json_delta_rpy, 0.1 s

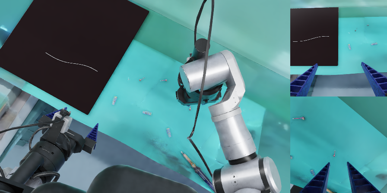R 403 -92 54, 0 -1 -100, 41 -91 1, 41. L 248 218 97, 80 -13 -58, -16 -99 0, 103. Camera 147 -11 1113, 21 7 -98, 31 -95 0

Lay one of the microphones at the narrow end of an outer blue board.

{"right": {"position": {"x": -0.2, "y": 0.3, "z": -2.2}, "rotation": {"roll": -0.2, "pitch": -0.4, "yaw": -0.1}}}
